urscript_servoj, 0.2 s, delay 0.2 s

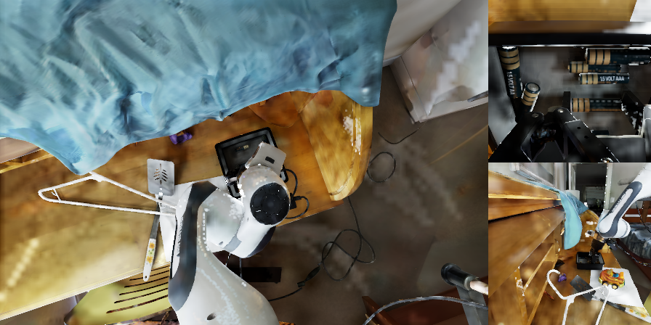R joints -24 35 11 -121 16 170 -50, 613 -136 19, 28 9 -96, -32 95 0, 49. Camera 544 -123 773, 10 0 -99, 0 -100 0
servoj([-0.4201, 0.6131, 0.1911, -2.1160, 0.2873, 2.9642, -0.8674])
rq_move(100)

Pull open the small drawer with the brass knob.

servoj([-0.4204, 0.6112, 0.1911, -2.1193, 0.2874, 2.9642, -0.8681])
rq_move(211)
